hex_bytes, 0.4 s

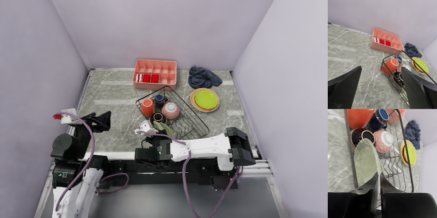R 9 668 277, -6 38 92, 71 -63 31, 5. L -264 554 306, 11 -3 99, 91 -41 -11, 86. Camera 857, 2 86 51, 100 -2 0

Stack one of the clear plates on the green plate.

9F4C507798B9785AD9FFF800800800800800800000
